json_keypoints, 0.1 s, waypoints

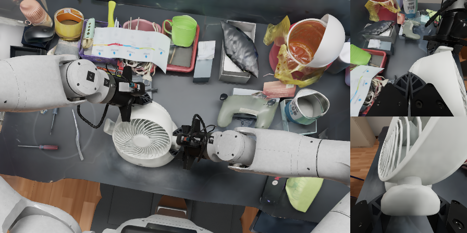R 254 26 74, 4 68 -73, 100 -6 0, 41. L 353 116 174, 11 -56 -82, -99 -16 -2, 0. Camera 159 9 1038, 18 3 -98, 15 -99 0
{"right": {"points": [248.8, -55.6, 161.9, 223.6, 28.0, 74.2, 284.1, 24.2, 74.1]}, "left": {"points": [339.6, 184.1, 272.3, 343.0, 114.8, 173.9, 362.8, 118.0, 174.4]}}

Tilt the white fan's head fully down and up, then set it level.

{"right": {"points": [248.1, -55.7, 161.9, 243.8, 26.7, 74.2, 263.8, 25.3, 74.2]}, "left": {"points": [335.4, 184.3, 261.5, 335.3, 117.4, 161.4, 355.1, 120.3, 161.4]}}
